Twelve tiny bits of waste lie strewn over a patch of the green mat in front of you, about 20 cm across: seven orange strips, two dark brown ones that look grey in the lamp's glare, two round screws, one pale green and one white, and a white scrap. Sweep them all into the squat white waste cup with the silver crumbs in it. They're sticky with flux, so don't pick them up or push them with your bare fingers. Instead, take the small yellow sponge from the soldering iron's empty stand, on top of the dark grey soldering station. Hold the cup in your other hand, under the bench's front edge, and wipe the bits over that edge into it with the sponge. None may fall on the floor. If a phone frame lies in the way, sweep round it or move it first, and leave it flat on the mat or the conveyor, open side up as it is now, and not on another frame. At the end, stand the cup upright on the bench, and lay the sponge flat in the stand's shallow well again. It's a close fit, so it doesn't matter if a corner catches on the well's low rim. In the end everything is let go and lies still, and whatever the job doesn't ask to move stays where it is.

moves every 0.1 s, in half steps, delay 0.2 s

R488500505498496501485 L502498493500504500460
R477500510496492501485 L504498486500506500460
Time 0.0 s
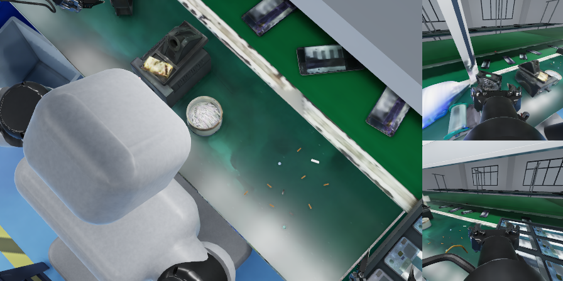C575 R592788268535530589593499463088e479792189 L434789422573561531539501408088e336751318

R479498510497492500490 L502498490500504503460e494456500
R481498509497492500482e499472477 L502498487500506503477e493446501
R475500511494490500484e498464473 L503500482500508503489
R471504512493488501490 L504498483498508501500
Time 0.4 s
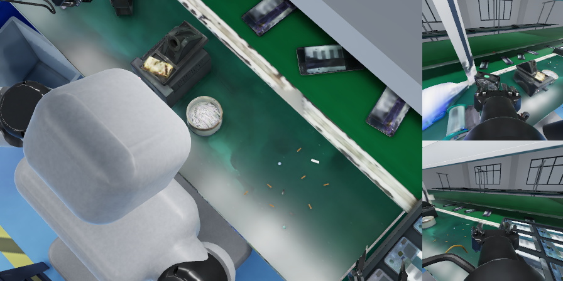C575 R588787270531531590595499468069e478790187 L435788419574561528535502406038e336747318

R469500513496488501500 L504496483498508501500e497466503
R471498512496490501500 L504496483500508503500e497458503
R472498511496490501500e499466477 L502500485500508503500
R474498512494490500484e500460476 L506498482500508500500
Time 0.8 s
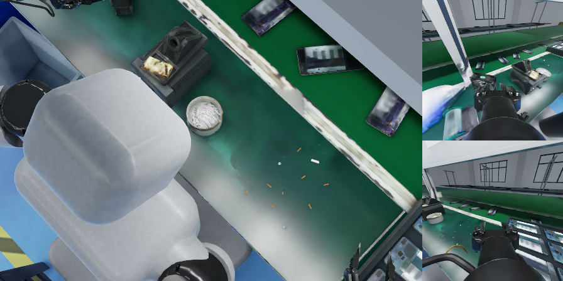C575 R583788272524535591597499475059e479785184 L436787416575561524530501405036e335741319

R472502511494490500484 L504498483498508501500
R471498512496490501489 L504498483500508503500e500478503
R471498512496488501500 L504496486501508502500e500478503
R471498512494488500500e506466479 L504498483498508501500
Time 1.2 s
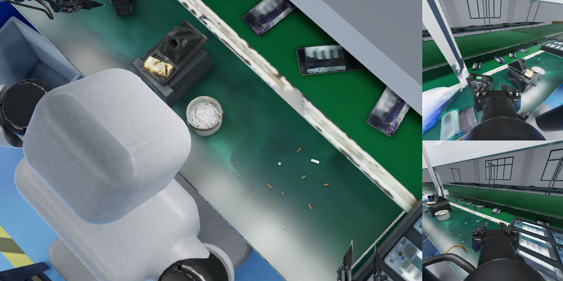C575 R577788274517538591598499482044e479779180 L437787412576562519523501403036e335738319

R472498514494490500500e503460479 L506496482498508501500
R475500511496490501500 L504496486501506502500
R475500511496490501485 L504498486501506502500
R472500511496490501485 L504498483498508501500
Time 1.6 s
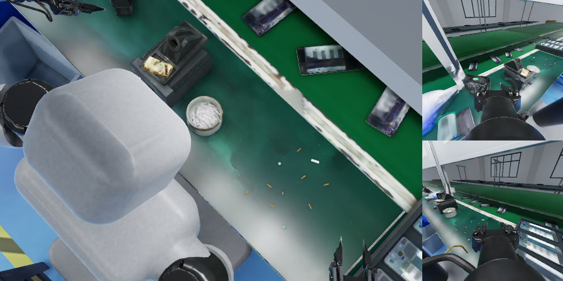C575 R572788277509541591600499490044e480774177 L438786409576563515518501402036e335735319

R469498513494490500490e504468486 L506496482498508501500
R471498512494490500500e506462482 L505496485501508502500
R469500511494488500500 L504496483501508502500
R471500512496488501500 L504498483500508503500
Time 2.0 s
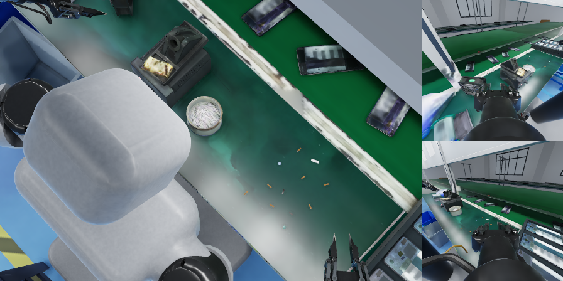C575 R566788279503544590600499497029e481770175 L439785406577563511513501401036e335735320

R475500511496490501500 L504498486500508503500e500510506
R475500511497490500500e508470488 L508498485498508501500e499512508
R473500515496490498500e509464486 L511496485500508500500
R471502515494490500500 L510498484501510502500
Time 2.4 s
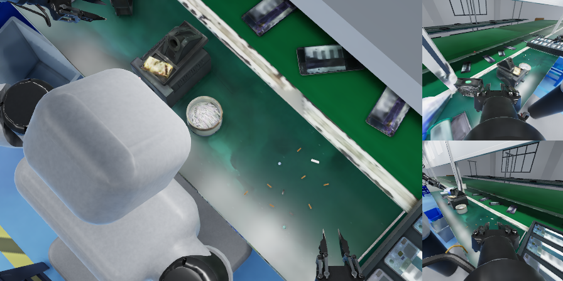C575 R561788281496546589600500504029e483766173 L440785403576564506507500400036e335735321

R471500515496490501500 L510496484501510502500
R473502515496490501500 L508498482500510500500
R472502516496490498500 L508498482501510502500
R472502514496490498500e515468490 L507500483500508503500
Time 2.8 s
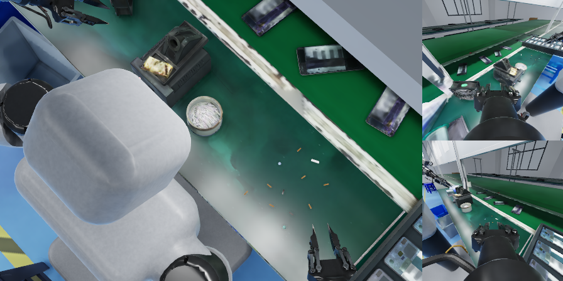C575 R556789284490549586599500511029e485761171 L442784399576565501501500400036e335735322

R472504516496490501500e519466489 L511500482500508503500
R476504518496490501500 L514502483500510503500
R475504519497490500500 L514502483500510503500e499510517
R475504519499490498500 L514502483501510502500e500510516
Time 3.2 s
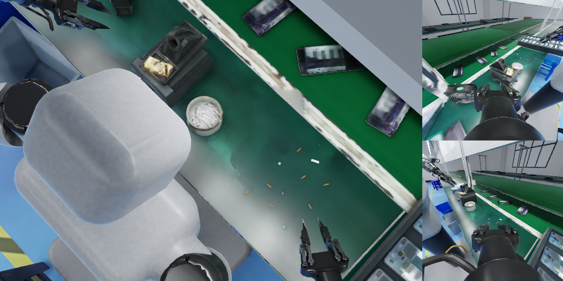C575 R552789287486552584599500517029e488758170 L444784396575566497496500400036e335735324

R475506519496490498500 L517500483500510500500
R475506519496490498500e522480494 L515502481500510503500
R473506521497490500500e522480494 L514502483500510503500
R478504517497492500500 L511500485501510502500
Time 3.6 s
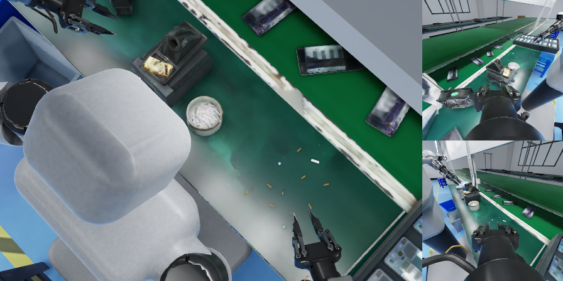C575 R547790291480554582597499524029e492756169 L447785392574567491488500401036e335736328

R478504517499492498500 L512502487501508502500
R476504518499492498500 L514502485500508503500
R475506519497490500500 L514504483500510503500
R475506519497490500500 L514504483501510502500
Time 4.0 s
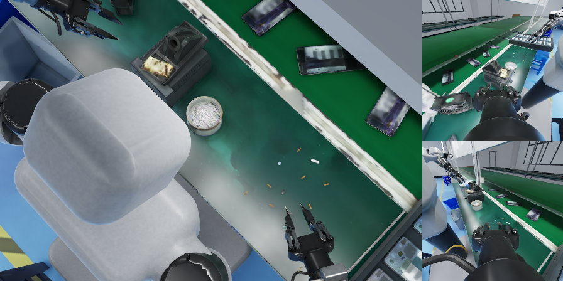C575 R543791294476555580596499529029e496754169 L449785390573567487483500402036e335736330

R477506520497492500500 L514502483501510502500
R477506520497492497500 L515502481500510503500
R476504521497490497500 L517502483500512503500
R476504518497490500500 L514504485501510502500
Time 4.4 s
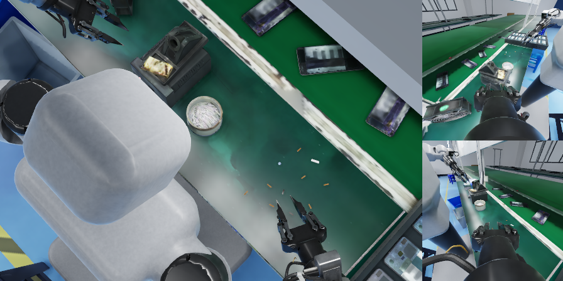C575 R538792299472557577594499535029e502753169 L453785386571568482475500403036e335735335

R478504517499492498500 L511504488501508502500
R477504520499492498500 L511504488500506503500
R476504521497490500500 L512506487500506503500
R476506521497490500500 L514506488501506502500
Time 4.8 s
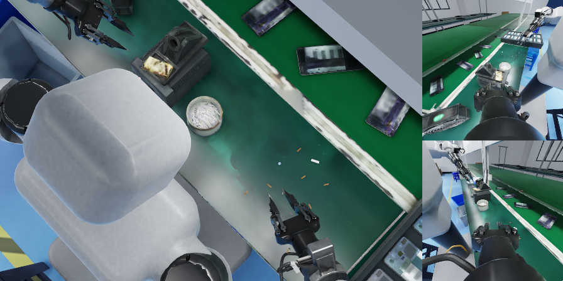C575 R534793302468558575592499540029e507752169 L455786384569569478470500405036e336735339

R475504519499490498500 L514506488501506502500
R475504519499490498500 L514506485501508502500
R475504519497492500500 L512506487498508501500
R478504517497492500500 L512504490498506501500
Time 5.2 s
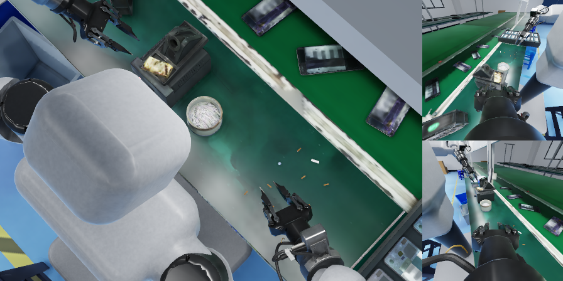C575 R530794306463560571589499547029e516751171 L458786381567570475465501406036e336735343

R476504518499490498500 L511506491
R476504518499492498500 L509506492501502502500
R473504518497492500500 L509506489500504500500
R475504519497490500500 L511506491500504500500
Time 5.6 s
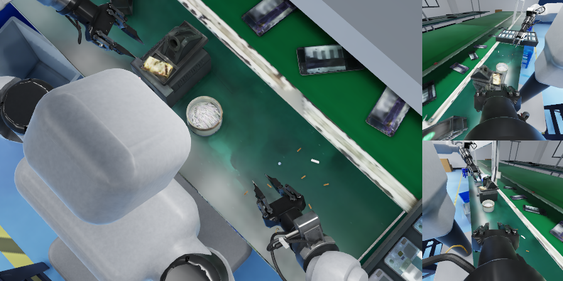C575 R526795310460561568586499551029e524749173 L460787379566571473462500407036e337735346

R475504519499490498500 L511508491498504501500
R475504519499490498500 L511508491
R473504518497490500500e551476522 L509508492501504502500
R478504517497492500500 L509506492
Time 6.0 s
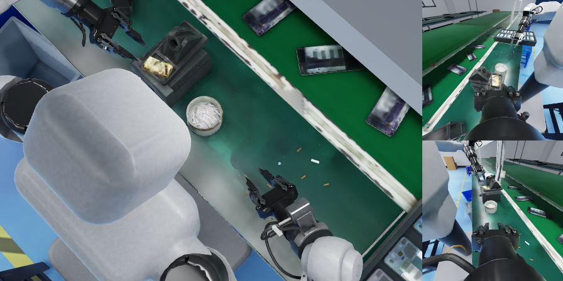C575 R521796314456563565582499557029e533746176 L462788378565571472460500408036e338735349

R479504516497492500500 L508504493
R478504517497492500500 L503504495
R476506518496492498500 L503504495e502510509
R476506518499492498500 L505504496498502501500e504510510
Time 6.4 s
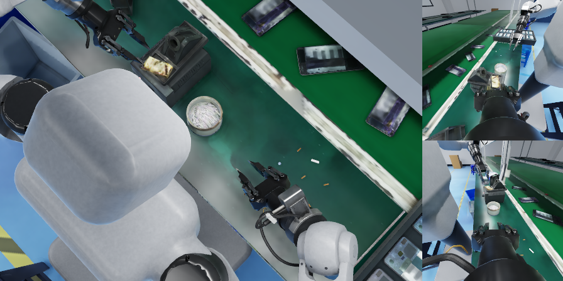C575 R517797318453564561579500561029e542742181 L464789377564571471459501409036e338735350

R473504518499490498500 L506502495
R475504517497490500500 L504502499
R476504518497492500500 L504502499
R483506514497494500500 L504502499500502500500
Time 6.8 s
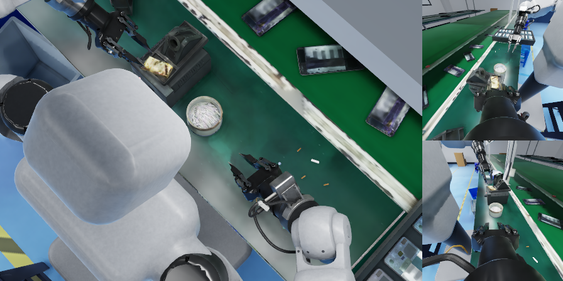C575 R513798321451565557576500565029e550739187 L465789376564571470458500409036e339736352

R485506513
R483506517499496498500
R479508518
R478508517497496500500
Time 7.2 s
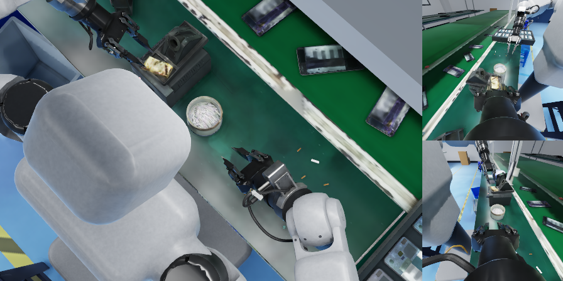C575 R508799326449567554573500569029e559735195 L465790376563571470457500410036e339736353

R476508515497494500500
R479508516
R485506513
R486506512498498501500
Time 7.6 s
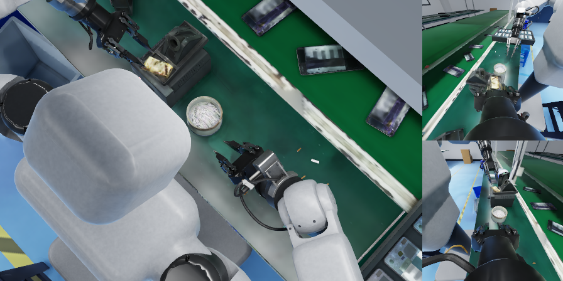C575 R504800329448567552571500571029e565732203 L465790376563571470457500410036e339736353

R485506510
R489504512
R489504512
R491504511
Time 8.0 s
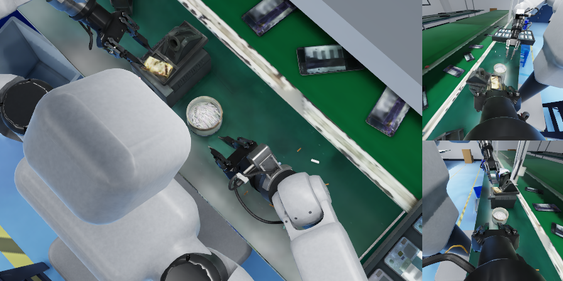C575 R502801331447568551570501571029e569730208 L465790376563571470457500410036e339736353

R491502508
R494502508
R492502507
R492502507
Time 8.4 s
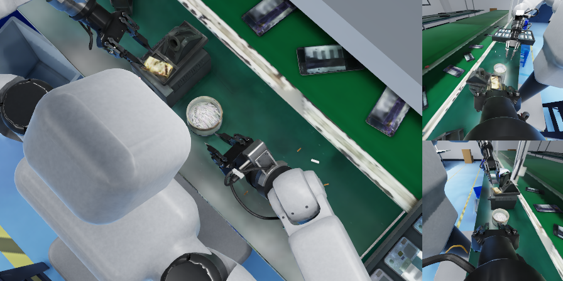C575 R500802333447568551570501571029e571729212 L465790376563571470457500410036e339736353

R492502507
R492502507
R494500505e506486513
R494500505e505484515
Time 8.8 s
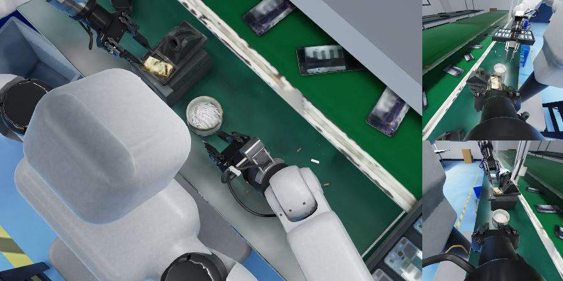C575 R498803335447568551570501571029e572729214 L465790376563571470457500410036e339736353

R495502504
R494502505
R492502507
R492504507
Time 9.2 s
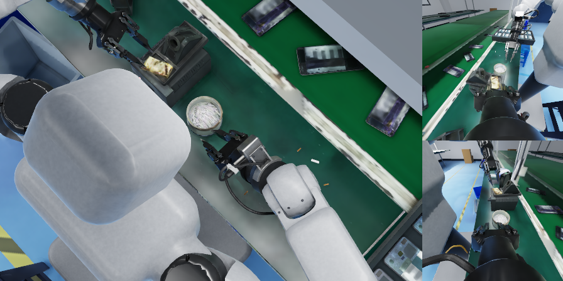C575 R497803336447568551570501571029e573727217 L465790376563571470457500410036e339736353

R492502507
R497500505
hold
hold
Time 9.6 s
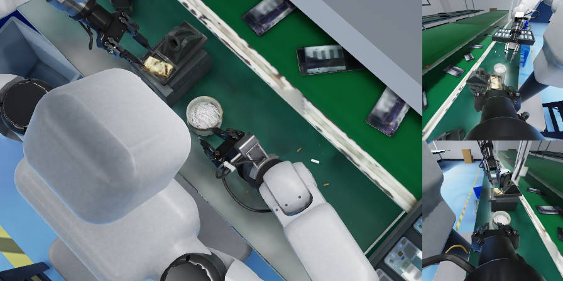C575 R496803337447568551570501572029e575726220 L465790376563571470457500410036e339736353

hold
R494504508 L503502497
R488508516 L509504495500504500500
R482510519 L512506492
R485510519 L512506495500504500500
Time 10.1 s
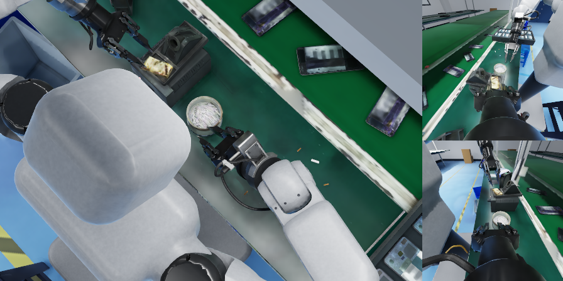C575 R495804338447568551570501571029e576726223 L466790375563571469456500410036e339736354

R485508516 L509504495500504500500
R488508516 L509504495
R488506513 L507504496500504500500
R491508511e506488532 L509506495
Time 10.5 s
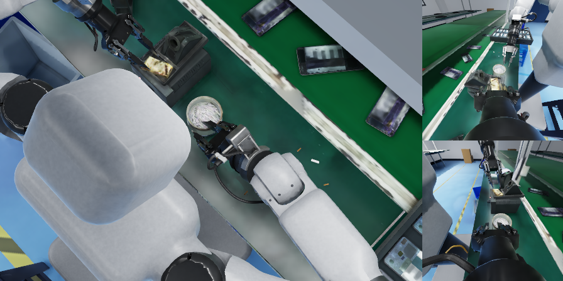C575 R492806342447568551570501572029e578725231 L468791375563571468454500411036e340736357

R492508509e505488530 L509506495500504500500
R495512507 L507506496
R494510508 L507506496498502501500
R494510505 L507506496498502501500
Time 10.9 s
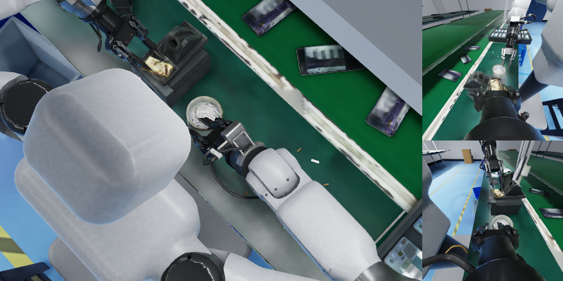C575 R490807344447567551570501572029e580724236 L470791373562571466451501413036e341736360

R495508504 L506504498
R497508505 L503504497500502500500
R495508504 L502506499
R497508503 L502506499
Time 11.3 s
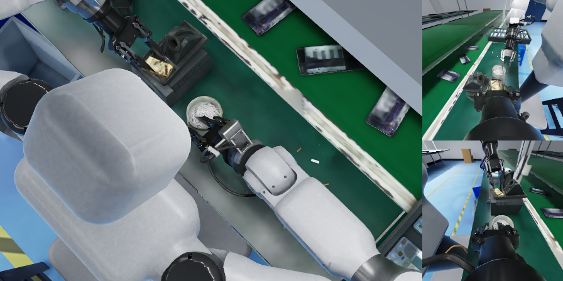C575 R489809345447568551570501572029e580725239 L471792373561571465450500414036e342736362

R497508503 L502506499
R498510504 L503506497
R500510503 L503506497498502501500
R498510501 L503506497
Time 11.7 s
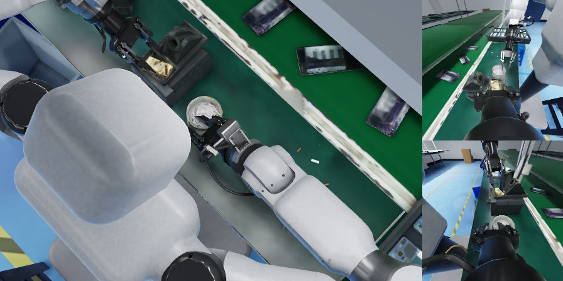C575 R488810346447567551570501571029e581726241 L472793373561571465450501414036e343735363

R498510501 L502506499
R497510503 L499506498
R498510501 L499506498
R498508501 L500504500
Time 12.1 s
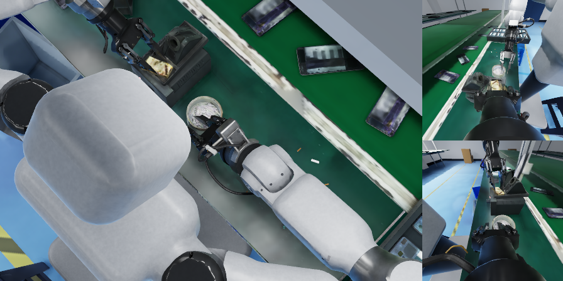C575 R487812347447567551570501571029e581726243 L472794373560571464448500414036e343735364

R500506500
hold
hold
hold
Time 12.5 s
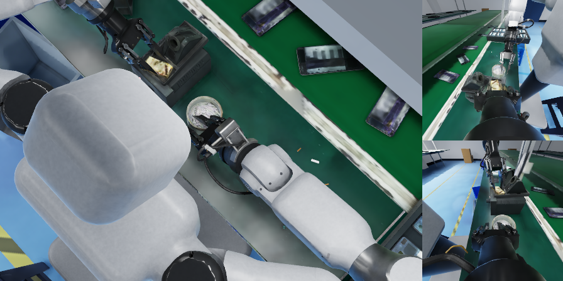C575 R487813347447567551570501572029e581727244 L472794373560571464449500414036e343735364

L500504500
L500506500
L499508498
L499508498
L500508500
L500508500
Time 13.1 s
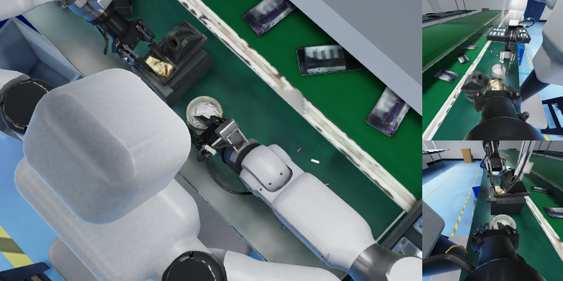C575 R487813347447568551570501572029e581727244 L472795373560571464449500414036e343735364

L500508500
L500508500
L500508500
L500500500
